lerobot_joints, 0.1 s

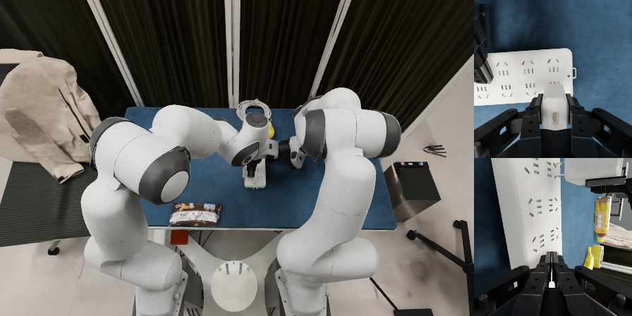R joints -4 28 -1 -132 80 120 69, 485 -126 46, 11 84 -53, 7 52 85, 1. L joints -19 14 -21 -135 8 147 4, 381 -81 92, -2 1 -100, -100 10 2, 27. Camera -152 -9 1118, 50 -1 -87, -2 -100 1
{"right_j1.pos": -4.4, "right_j2.pos": 27.7, "right_j3.pos": -1.0, "right_j4.pos": -132.3, "right_j5.pos": 80.0, "right_j6.pos": 120.2, "right_j7.pos": 68.6, "right_grip.pos": 2, "left_j1.pos": -18.7, "left_j2.pos": 13.7, "left_j3.pos": -21.2, "left_j4.pos": -135.5, "left_j5.pos": 8.5, "left_j6.pos": 146.9, "left_j7.pos": 3.8, "left_grip.pos": 31}

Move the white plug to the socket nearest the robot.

{"right_j1.pos": -3.8, "right_j2.pos": 31.4, "right_j3.pos": -1.1, "right_j4.pos": -130.5, "right_j5.pos": 80.2, "right_j6.pos": 122.6, "right_j7.pos": 66.9, "right_grip.pos": 0, "left_j1.pos": -19.4, "left_j2.pos": 13.5, "left_j3.pos": -21.0, "left_j4.pos": -136.7, "left_j5.pos": 9.3, "left_j6.pos": 149.1, "left_j7.pos": 2.0, "left_grip.pos": 0}
